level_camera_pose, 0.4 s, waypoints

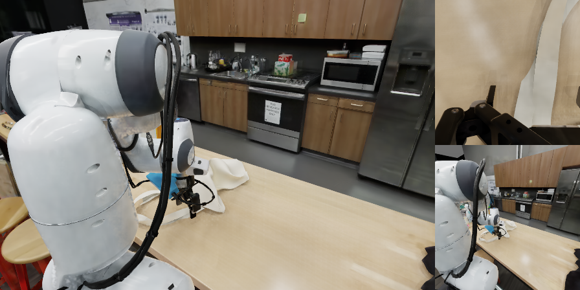R -135 598 694, -2 100 -2, -63 0 77, 88. Camera 617, -2 44 90, 100 4 0
R466649423498600498437500577088

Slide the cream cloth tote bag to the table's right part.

R468652425500600500437500578048
